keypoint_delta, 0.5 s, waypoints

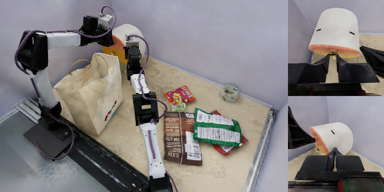R -79 607 945, -16 -17 97, 99 1 17, 0. L -193 595 985, 45 41 79, 86 3 -51, 22. Camera 819, 0 73 68, 100 0 0

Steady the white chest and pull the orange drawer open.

R502494501501482497501482497 L510505498493499502532502481
